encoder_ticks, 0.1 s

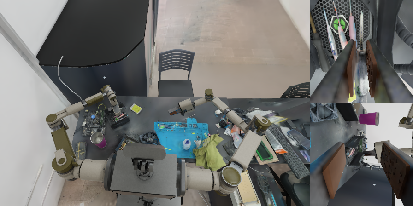R joints -13 53 -71 -25 -71 -4, 484 -125 230, -28 90 -34, -9 33 94, 40. L joints 10 52 -87 110 -83 9, 529 318 111, 18 13 -98, 85 48 22, 10. Camera -124 -45 1373, 51 3 -86, 8 -100 1
1901,2649,1244,1764,1241,2001,40,2160,2640,1061,3301,1107,2153,10

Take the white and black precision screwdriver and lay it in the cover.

1901,2649,1244,1764,1241,2001,40,2194,2625,1076,3320,1129,2157,0
